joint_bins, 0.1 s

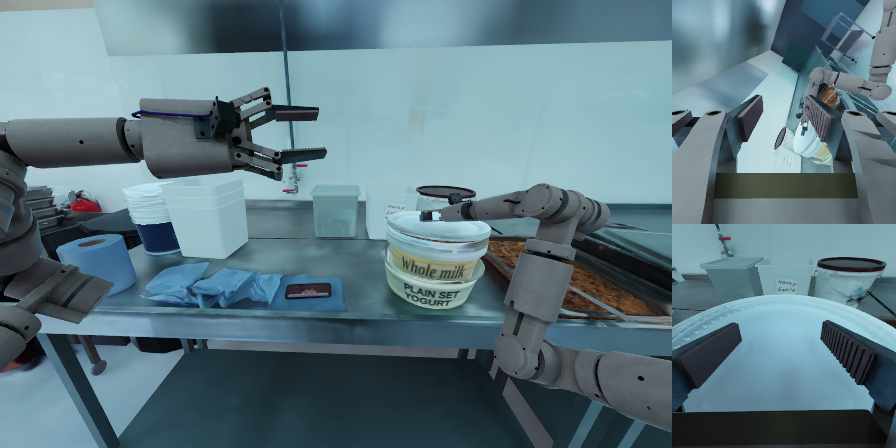R joints -33 96 120 -111 -2 96 -19, 708 -295 239, 92 10 -38, 10 -99 0, 81. L joints -11 67 -52 -111 -61 56 16, 378 32 466, 30 -95 4, -43 -18 -88, 50. Torso joints 0. Base. Head 0 19. Camera 44 1 452, 94 1 -33, 0 -100 -1

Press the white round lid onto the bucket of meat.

132 127 128 131 127 129 128 255 128 128 128 128 128 128 128 157 128 128 128 128 128 128
